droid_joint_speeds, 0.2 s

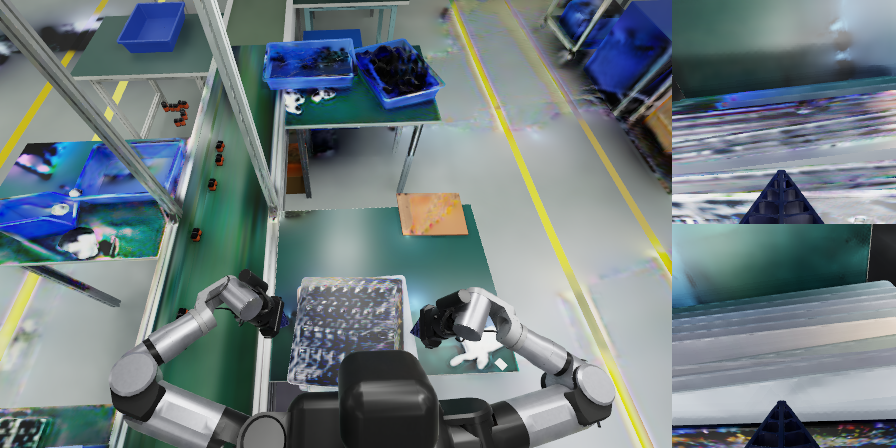R joints -29 -83 16 -135 -95 78 63, 260 -196 196, 3 26 -96, -99 13 0, 0. L joints 92 128 95 -118 114 62 -33, 305 213 193, -4 -26 -96, 99 -14 0, 0. Camera 68 48 1243, 50 -1 -87, -4 -100 -1

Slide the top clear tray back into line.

[0.02, -0.01, -0.01, 0.00, -0.01, -0.01, -0.01, 1.00, -0.01, 0.01, 0.00, 0.00, 0.00, 0.00, -0.01, 1.00]
